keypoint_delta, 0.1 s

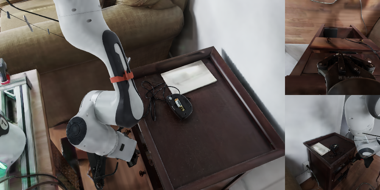R -23 871 319, 42 90 15, -34 0 94, 0. Camera 1026, 0 83 55, 100 0 0

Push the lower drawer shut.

R487539494494504496491504504
